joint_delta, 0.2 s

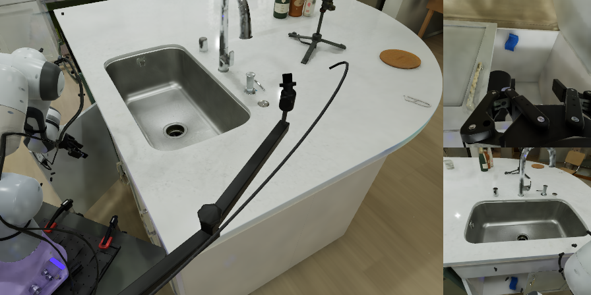R joints 18 58 21 -103 -89 136 143, 525 325 529, 44 -27 -86, 59 81 5, 66. Camera -184 -617 1522, 67 24 -70, 34 -94 0

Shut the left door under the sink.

R507466551495582466424459
